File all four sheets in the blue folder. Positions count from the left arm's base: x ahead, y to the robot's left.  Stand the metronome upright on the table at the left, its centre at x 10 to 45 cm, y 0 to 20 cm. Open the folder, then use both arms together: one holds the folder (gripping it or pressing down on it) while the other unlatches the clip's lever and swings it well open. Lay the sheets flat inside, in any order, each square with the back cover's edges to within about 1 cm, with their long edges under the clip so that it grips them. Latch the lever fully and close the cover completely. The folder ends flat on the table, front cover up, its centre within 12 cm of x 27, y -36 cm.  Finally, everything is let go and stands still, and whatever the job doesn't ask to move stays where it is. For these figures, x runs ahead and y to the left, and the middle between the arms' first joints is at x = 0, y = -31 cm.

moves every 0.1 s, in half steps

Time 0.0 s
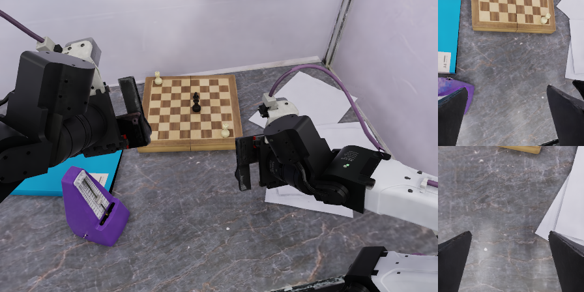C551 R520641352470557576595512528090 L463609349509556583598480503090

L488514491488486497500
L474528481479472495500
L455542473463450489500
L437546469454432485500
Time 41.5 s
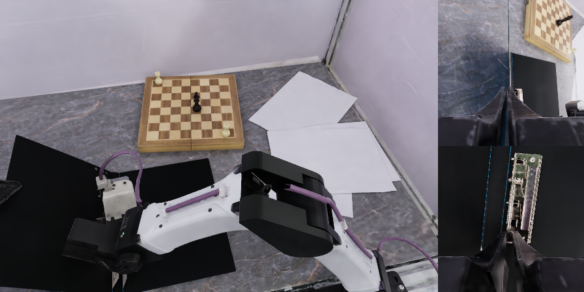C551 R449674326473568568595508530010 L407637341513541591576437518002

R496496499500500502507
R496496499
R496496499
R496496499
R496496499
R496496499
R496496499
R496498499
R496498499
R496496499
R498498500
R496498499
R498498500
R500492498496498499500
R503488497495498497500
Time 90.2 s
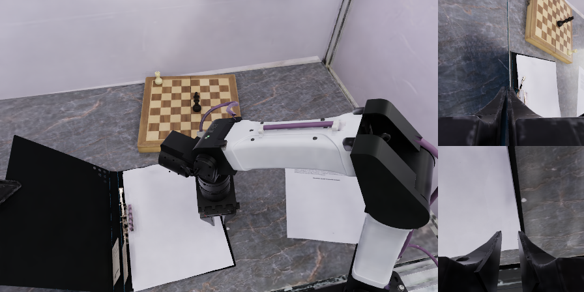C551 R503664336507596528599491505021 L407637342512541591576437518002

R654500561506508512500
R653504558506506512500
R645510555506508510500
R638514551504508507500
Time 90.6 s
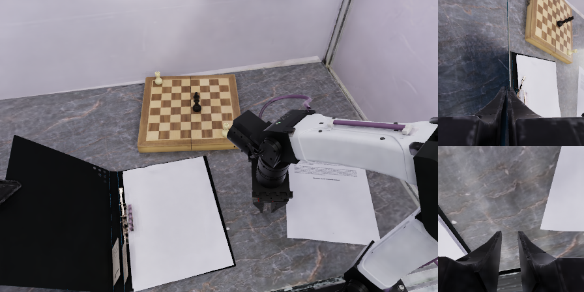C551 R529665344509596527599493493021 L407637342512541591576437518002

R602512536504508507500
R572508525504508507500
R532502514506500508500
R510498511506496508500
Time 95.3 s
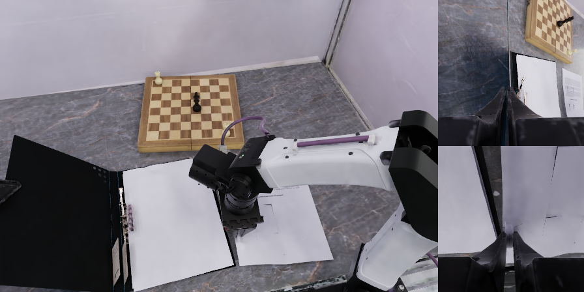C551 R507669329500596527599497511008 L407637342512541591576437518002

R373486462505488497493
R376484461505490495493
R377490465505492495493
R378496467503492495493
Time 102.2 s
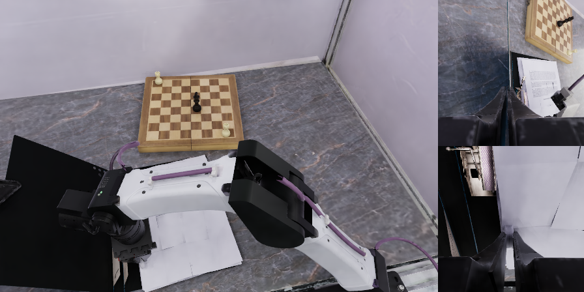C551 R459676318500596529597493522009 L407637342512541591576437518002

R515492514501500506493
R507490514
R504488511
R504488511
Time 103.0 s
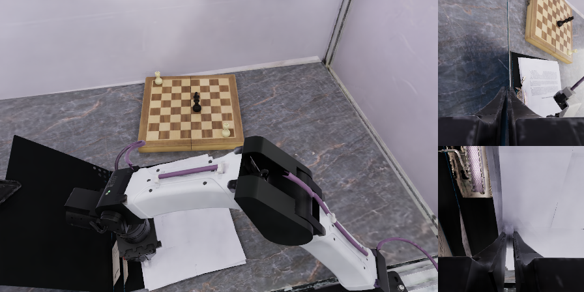C551 R461676319499596530597494522009 L407637342512541591576437518002

R500488508
R495490503
R493492496
R493492494
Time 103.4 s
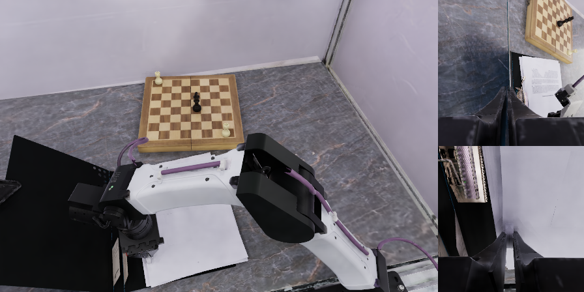C551 R462676321499596530597494522009 L407637342512541591576437518002

R493492494
R495494495
R495496495
R497498497
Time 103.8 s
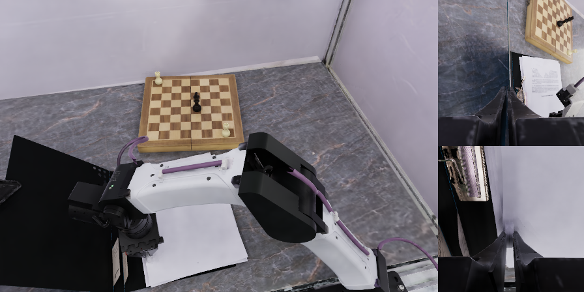C551 R461675321498595530597495522009 L407637342512541591576437518002

R497500497
hold
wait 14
R493500496500502498493
R487500493499502496493
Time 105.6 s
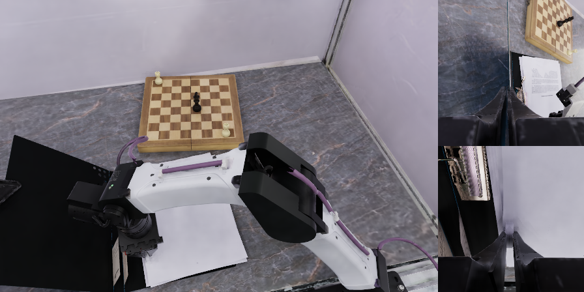C551 R460674321497595530598496522009 L407637342512541591576437518002

R478502491
R478516487498502491493
R485536484497500487493
R489544485497500485493
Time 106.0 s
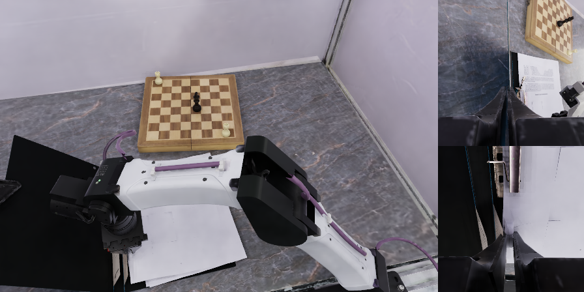C551 R453670320492595530598501522009 L407637342512541591576437518002

R501542488497500485493
R508534492499500487493
R514532493499500487493
R514530493499500487493
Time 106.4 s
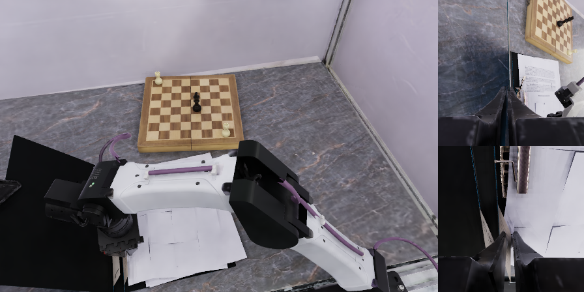C551 R451671319493595530598500522009 L407637342512541591576437518002

R514530495499500487493
R514530495499500487493
R514532495498500489493
R513524497500500492493
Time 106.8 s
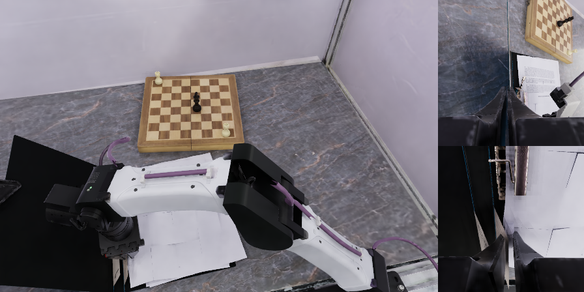C551 R452674319496596529598497522009 L407637342512541591576437518002

R509510498
R506502499
R506502501
R506502501
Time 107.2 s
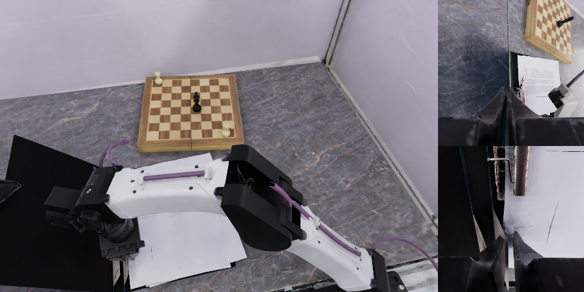C551 R452675318497596529597496522009 L407637342512541591576437518002

R506502501
R506500501
R503498503
R501496502
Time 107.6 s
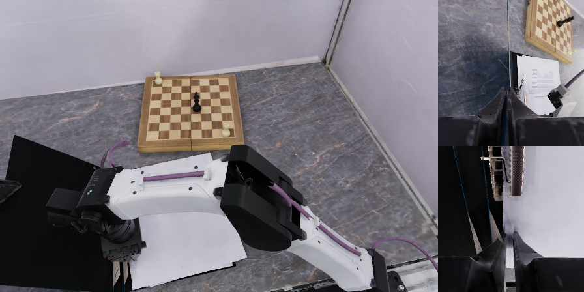C551 R453676318498596529597495522009 L407637342512541591576437518002

R500496502
R499494504
R497494503
R497494503
R497494505
R496494507
R496494507500500502514
R496494507500500502513
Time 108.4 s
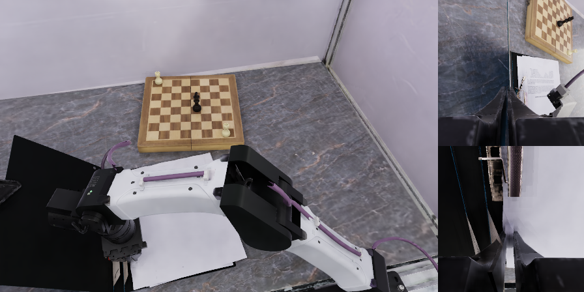C551 R454676318499596529597495522014 L407637342512541591576437518002

R495494505500500502512
R497494505
R496494507
R495494505
R495494505
R504476501500500498500
R513458499499498494500
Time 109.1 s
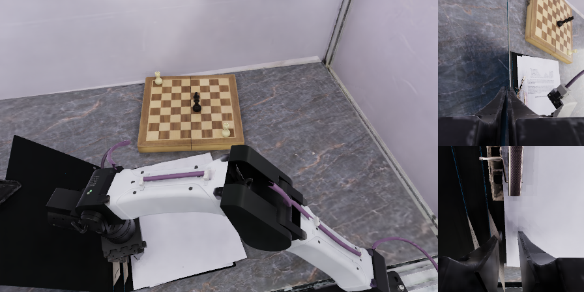C551 R453675318499596529597495522020 L407637342512541591576437518002

R507434504499486498500
R504420509500474502500
R524434530501438506512
R544446549502406509512
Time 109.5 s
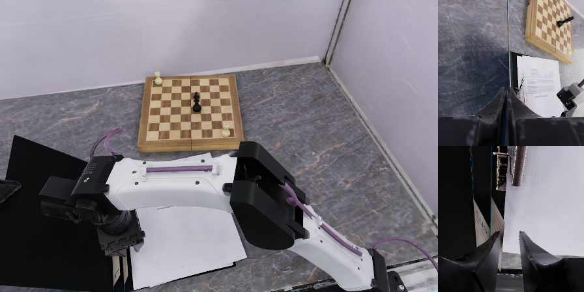C551 R455668319496596529593493536027 L407637342512541591576437518002

R584464569501382506521
R601478579501368506513
R607494578499362506522
R610504575499358504514
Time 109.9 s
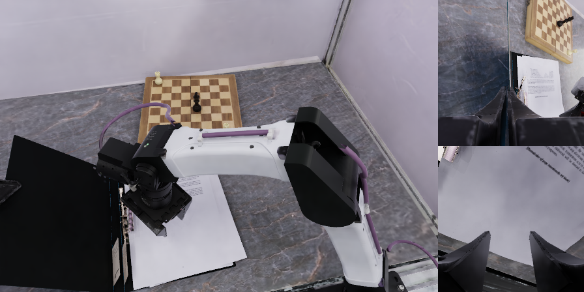C551 R477664329485597521561492579051 L407637342512541591576437518002

R609508571497358505523
R611508569495358505514
R609508569494364507522
R605508570496370507514
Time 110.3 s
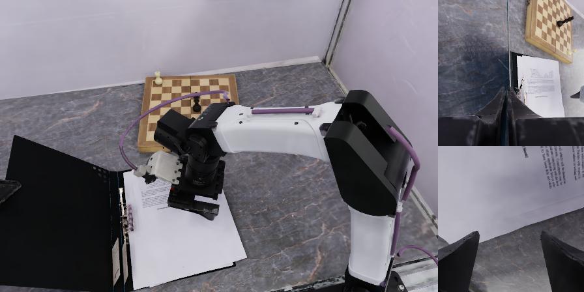C551 R499664341479598507508494600077 L407637342512541591576437518002

R581520556498398508516
R557530544498424508508
R526556519496456509505
R506576501494478509500
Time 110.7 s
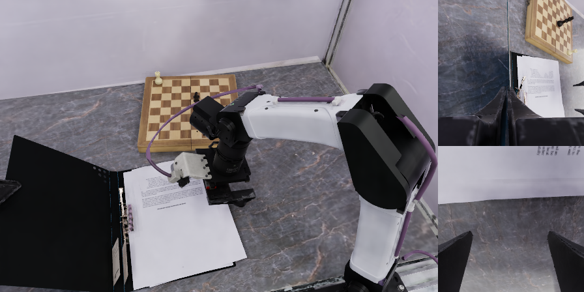C551 R512668349479598501476493597088 L407637342512541591576437518002

R493578488492490508500
R489572485490498506500
R482558481489500504500
R477546476487502503500
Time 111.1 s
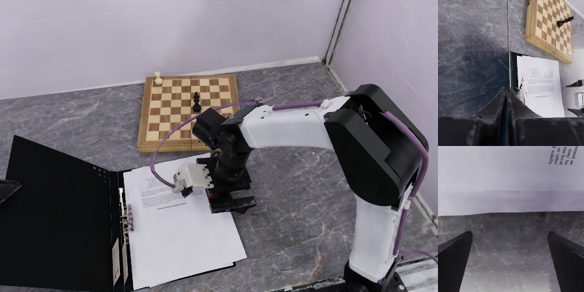C551 R512675349478598501475494597088 L407637342512541591576437518002

R471534475487504503500
R466528471489504504500
R459522474489504504500
R456516477490506506500
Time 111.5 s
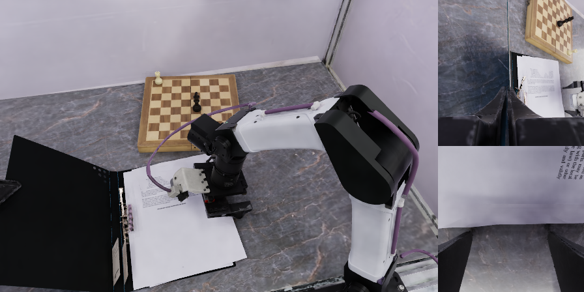C551 R510677347480598499476496597088 L407637342512541591576437518002

R455512483492506506500
R459512484492506506500
R466512486493504504500
R472514487493502504500
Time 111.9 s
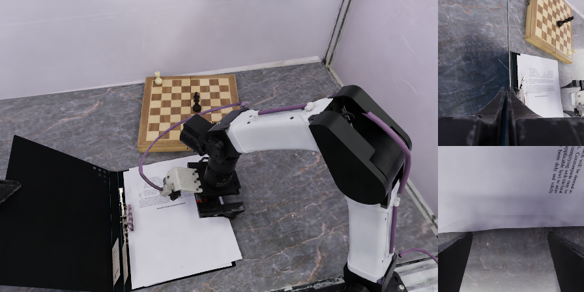C551 R507676346478598500478495597088 L407637342512541591576437518002

R480516487493502504500
R482516488493500504500
R482516488493500504500
R482516488493500504500
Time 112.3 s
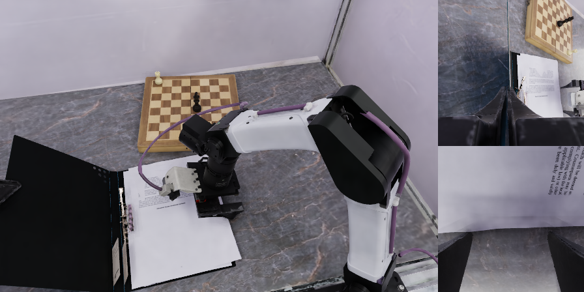C551 R506677346479598500479496598088 L407637342512541591576437518002

R484514488493500504500
R486510491495500505500
R489504493
R491504494
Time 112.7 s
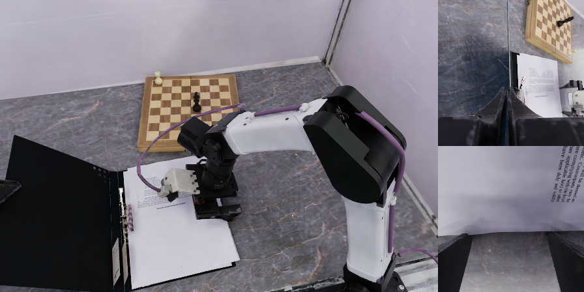C551 R506678346478598499479497598088 L407637342512541591576437518002

R491504494
R493504494
R493504494
R495504495
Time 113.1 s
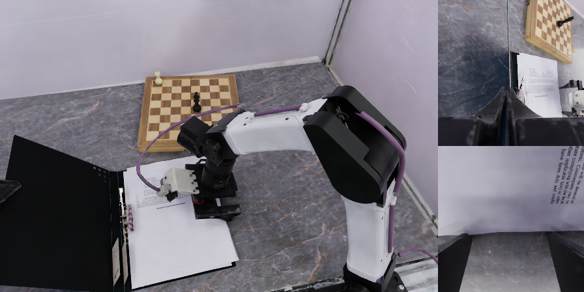C551 R505678345477597499480497598088 L407637342512541591576437518002

R497504495
R499504496
R499504496
R499504496
R499504496
R501504496
R501504496
R501504496
R501504496
R501504496
R497502493498502500500
R496498489
R491498486
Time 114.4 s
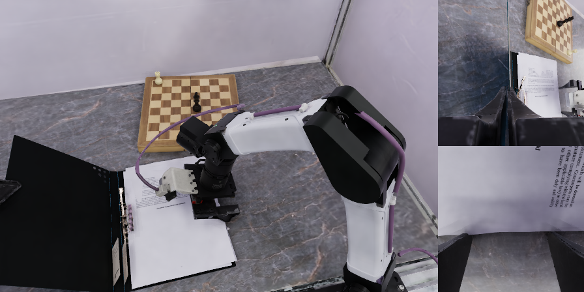C551 R504678345476597498480497598088 L407637342512541591576437518002

R489498485
R494500488
R496500489
R496498491
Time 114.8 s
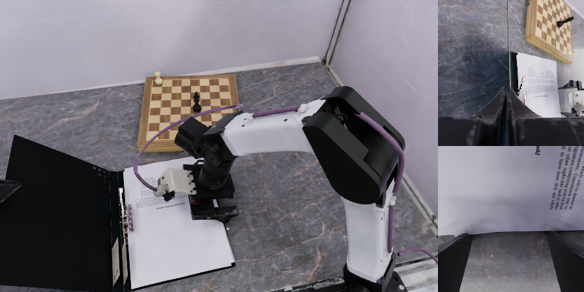C551 R503677345476597498481497598088 L406637342512541591576438518002

R496500491
R496500491
R496498491
R498500491
R498500491
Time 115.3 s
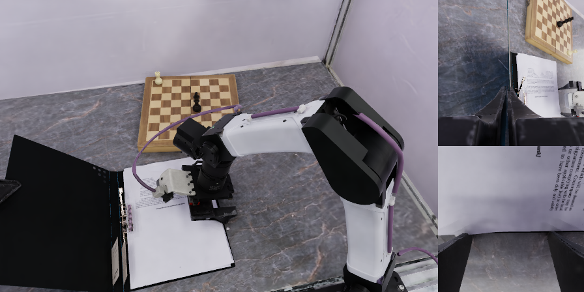C551 R503677344476597499481497598088 L406637342512540591576438518002

R499500494
R499500494
R501500494
R501500494
R501500496
R501500496
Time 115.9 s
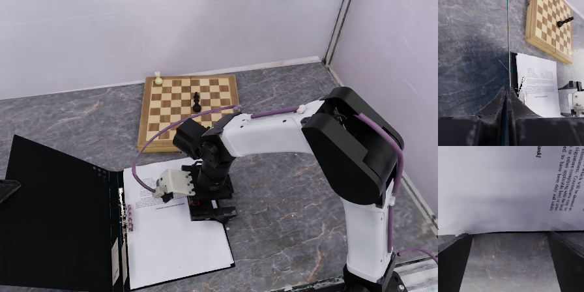C551 R503677344476597499481497598088 L406637342512540591576438518002

R501500496
R501500496
R501500496
R501500496
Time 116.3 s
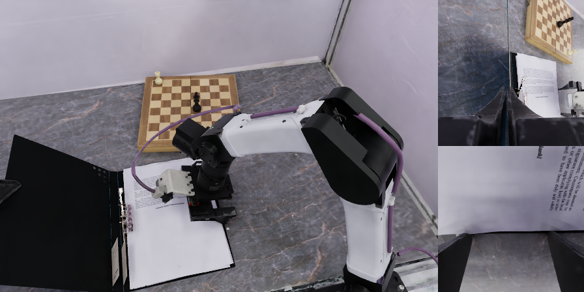C551 R502677344476597498480497598088 L406637342512540591576438518002

hold
R504502499
R504502499
R504502499
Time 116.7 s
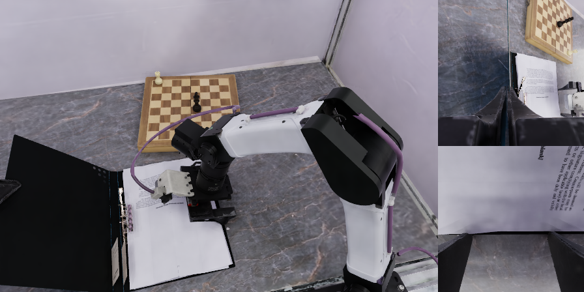C551 R502677344476597498480497598088 L406637342512540591576438518002

R504502499
R504502499
R504502499
R504502499
R504502499
R504500499
R504502499
R504500499
hold
R517492496497502495500
R533482491494502492500
R529450492494506492500
